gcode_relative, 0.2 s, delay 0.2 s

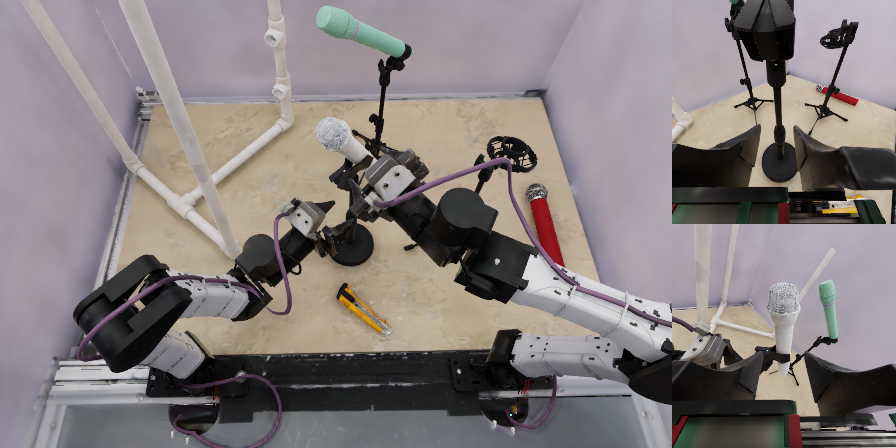R 249 -30 376, 79 62 3, 53 -70 48, 67. L 277 14 186, 69 -72 12, -72 -69 0, 50. Camera -176 29 964, 48 -1 -88, -2 -100 0

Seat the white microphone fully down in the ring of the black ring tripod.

T1 G91 G1 X17.8 Y16.4 Z-0.7 A-0.4 B-0.2 C-2.8 S67.5
T2 G91 G1 X14.7 Y-17.4 Z7.0 A-0.2 B-0.2 C0.0 S50.3
